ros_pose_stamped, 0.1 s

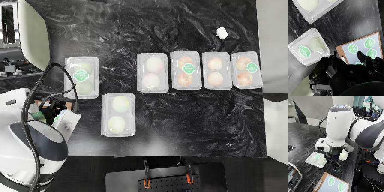R 475 416 114, 12 -3 -99, -85 52 -12, 68. Camera 461 173 700, 12 -11 -99, -6 -99 11
pose: {position: {x: 0.4754, y: 0.4162, z: 0.1140}, orientation: {x: -0.489, y: 0.870, z: -0.041, w: 0.047}}
gripper: {position: 0.0680}

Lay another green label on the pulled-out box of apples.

pose: {position: {x: 0.4621, y: 0.4517, z: 0.0788}, orientation: {x: -0.589, y: 0.808, z: -0.014, w: 0.016}}
gripper: {position: 0.0685}
